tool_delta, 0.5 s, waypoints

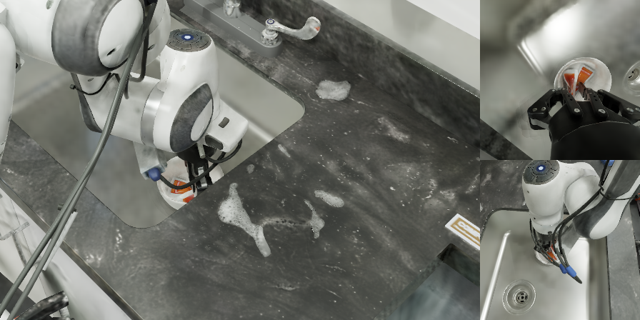R -74 1038 841, 0 100 0, -25 0 97, 36. Camera 924, 0 75 66, 100 0 0

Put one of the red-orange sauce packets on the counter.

R499500503500500500496
